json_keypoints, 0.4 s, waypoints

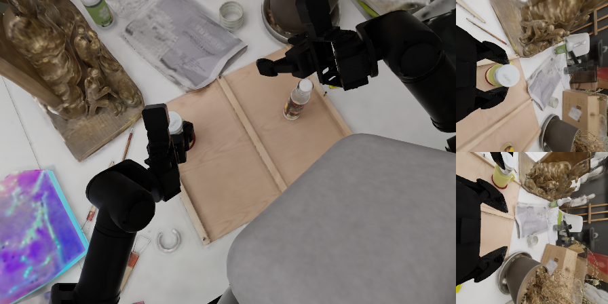R 491 -230 253, 70 12 -70, 17 -99 0, 92. L 470 72 141, 67 -24 -70, -34 -94 0, 58. Camera 155 62 898, 23 -11 -97, -45 -89 0
{"right": {"points": [406.7, -245.2, 337.3, 481.3, -175.2, 253.2, 500.4, -285.7, 253.0]}, "left": {"points": [389.7, 101.7, 224.6, 456.9, 35.9, 140.4, 483.6, 109.1, 140.6]}}

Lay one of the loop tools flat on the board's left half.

{"right": {"points": [406.8, -245.4, 337.4, 481.4, -175.3, 253.3, 500.6, -286.0, 253.0]}, "left": {"points": [389.6, 101.0, 219.9, 451.3, 22.9, 135.0, 487.2, 120.8, 135.0]}}
